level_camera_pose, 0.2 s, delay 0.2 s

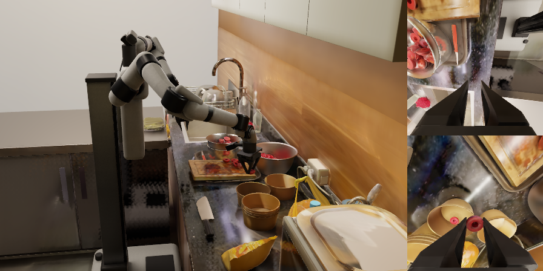R 195 733 1582, 6 100 4, 61 -7 79, 32. L -99 687 1984, 13 99 3, -98 13 -15, 24. Camera 846, 0 34 94, 100 0 0
R549683645506600504561493579032 L475672746513599503402513485024

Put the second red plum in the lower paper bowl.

R554694628508600501559494580031
